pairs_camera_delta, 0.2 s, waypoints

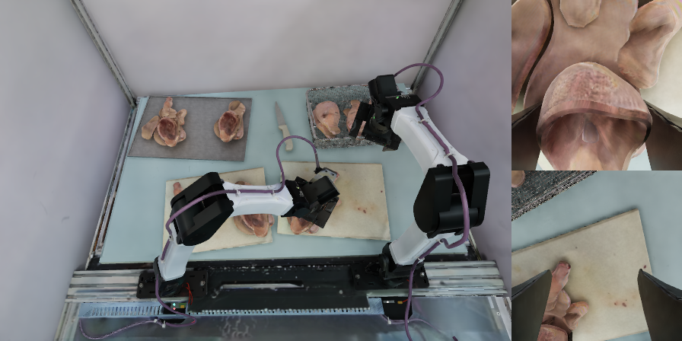R 345 -87 936, 21 7 97, 91 34 -22, 83. L 165 125 977, 33 3 94, 84 45 -31, 83. Camera 931, -6 -53 -85

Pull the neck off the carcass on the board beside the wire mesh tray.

R: position x=+0 y=+21 z=+5 rotation rx=-3.9 ry=+2.1 rz=+2.2 grip=+1 | L: position x=-2 y=-10 z=-7 rotation rx=+12.0 ry=+5.1 rz=-5.8 grip=+1
